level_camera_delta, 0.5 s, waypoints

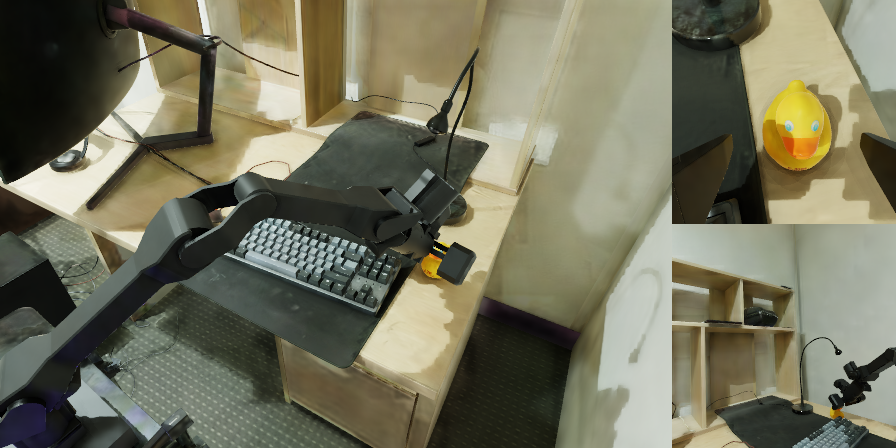R 177 559 586, 48 72 50, 73 -2 -68, 81. Camera 622, 0 64 77, 100 0 0

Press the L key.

R493496493500500499502
